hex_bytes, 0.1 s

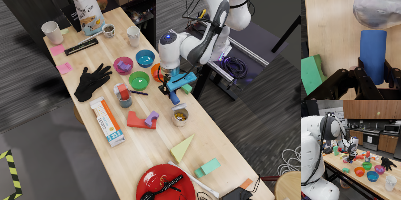R 107 891 492, 12 97 -23, -89 1 -45, 31. Camera 962, -1 89 46, 100 1 0

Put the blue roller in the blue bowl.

77A8067A7800800800FFD
